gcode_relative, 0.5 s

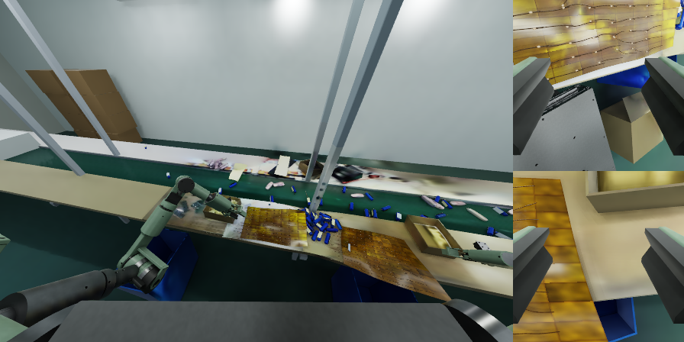R 374 -850 154, 47 -16 -87, -31 -95 1, 54. L 555 92 167, 3 -66 -75, -24 -73 64, 53. Base. Head 0 37. Camera 102 2 818, 79 1 -61, 1 -100 0

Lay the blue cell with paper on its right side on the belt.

T1 G91 G1 X0.0 Y0.0 Z0.0 A0.0 B0.0 C0.0 S53.1
T2 G91 G1 X0.0 Y0.0 Z0.0 A0.0 B0.0 C0.0 S52.8
M100 (base) 24.7 4.2 0.8
